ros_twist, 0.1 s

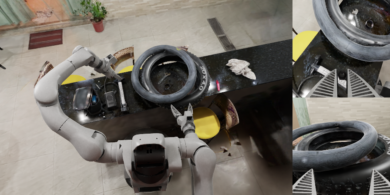R 349 -251 147, 92 2 -39, 2 -100 0, 118. L 560 173 223, 17 -39 -90, -77 -62 13, 20. Camera -130 14 1231, 46 -2 -89, -6 -100 -1

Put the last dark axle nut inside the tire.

right_twist: {linear: {x: 0.000, y: 0.000, z: 0.000}, angular: {x: 0.00, y: 0.00, z: 0.00}}
right_gripper: {position: 0.118}
left_twist: {linear: {x: 0.043, y: -0.137, z: 0.009}, angular: {x: -0.07, y: -0.04, z: -0.06}}
left_gripper: {position: 0.017}
